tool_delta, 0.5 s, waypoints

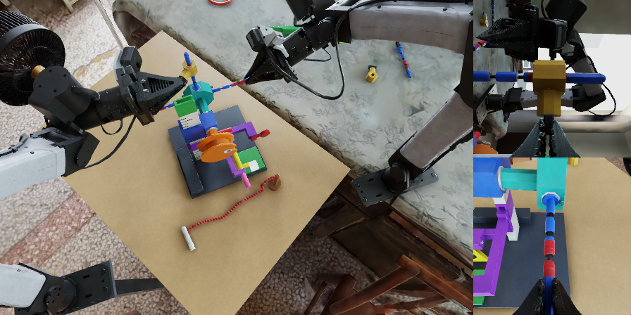R 18 543 403, -82 50 -29, -35 -2 94, 7. L -120 452 325, 94 -3 33, -3 -100 1, 5. Camera 709, -2 93 37, 100 2 0

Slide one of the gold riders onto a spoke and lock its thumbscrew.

R500500500500500500497 L518503495501501502497
